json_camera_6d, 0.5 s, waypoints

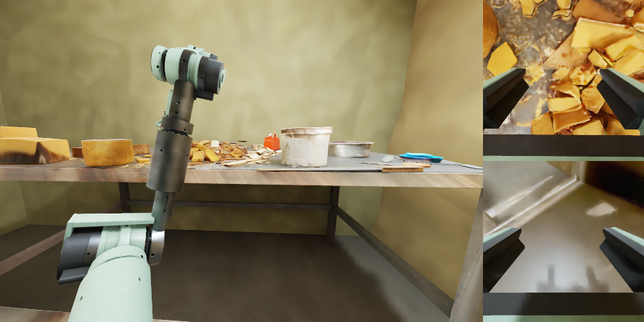R 791 719 265, 54 55 64, 69 15 -71, 75. L -295 -88 684, -33 90 27, 36 -14 92, 73. Base. Head 46 10. Camera 97, 0 -99 -15
{"right": {"position": [0.791, 0.719, 0.265], "rotation": [0.481, -0.823, 0.303, 0.693, 0.145, -0.706], "gripper": 0.075}, "left": {"position": [-0.295, -0.088, 0.684], "rotation": [-0.870, -0.404, 0.283, 0.364, -0.139, 0.921], "gripper": 0.073}, "base": [0.000, 0.000, 0.000], "head": [0.803, 0.175]}

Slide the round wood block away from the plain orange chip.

{"right": {"position": [0.791, 0.718, 0.265], "rotation": [0.479, -0.824, 0.303, 0.694, 0.145, -0.705], "gripper": 0.075}, "left": {"position": [-0.339, -0.061, 0.575], "rotation": [-0.876, -0.412, -0.249, -0.204, -0.152, 0.967], "gripper": 0.075}, "base": [0.000, 0.000, 0.000], "head": [0.798, 0.173]}
